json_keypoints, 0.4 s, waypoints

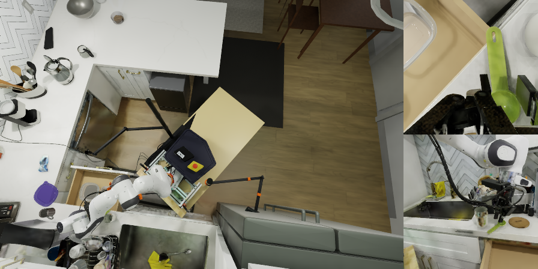R 525 -191 57, -27 11 -96, 19 98 5, 32. Camera -145 292 1781, -21 -19 -96, -68 74 0
{"arm": {"points": [557.6, -203.3, 172.4, 520.3, -216.0, 56.1, 530.2, -165.4, 58.9]}}

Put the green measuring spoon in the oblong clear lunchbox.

{"arm": {"points": [569.2, -191.2, 170.0, 525.1, -211.8, 57.3, 531.1, -160.4, 57.4]}}
